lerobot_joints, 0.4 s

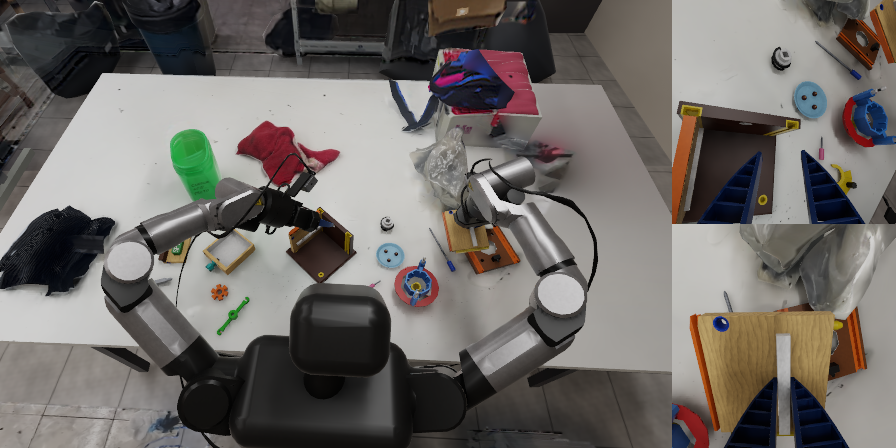R joints -118 -84 96 -80 77 -86 103, 466 -384 161, 26 -12 -96, 11 -98 15, 11. L joints 52 146 72 -100 -35 -40 -92, 443 30 184, 26 -66 -71, -55 -70 45, 33. Camera -130 -32 1051, 55 3 -83, 5 -100 0
{"right_j1.pos": -117.5, "right_j2.pos": -84.1, "right_j3.pos": 95.7, "right_j4.pos": -79.9, "right_j5.pos": 76.9, "right_j6.pos": -85.5, "right_j7.pos": 103.4, "right_grip.pos": 10, "left_j1.pos": 52.3, "left_j2.pos": 146.3, "left_j3.pos": 71.7, "left_j4.pos": -100.0, "left_j5.pos": -34.9, "left_j6.pos": -40.2, "left_j7.pos": -92.2, "left_grip.pos": 32}

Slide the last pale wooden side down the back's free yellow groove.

{"right_j1.pos": -118.6, "right_j2.pos": -81.9, "right_j3.pos": 94.7, "right_j4.pos": -79.2, "right_j5.pos": 76.7, "right_j6.pos": -85.1, "right_j7.pos": 104.5, "right_grip.pos": 0, "left_j1.pos": 52.4, "left_j2.pos": 147.1, "left_j3.pos": 72.1, "left_j4.pos": -99.6, "left_j5.pos": -33.4, "left_j6.pos": -40.7, "left_j7.pos": -93.4, "left_grip.pos": 33}
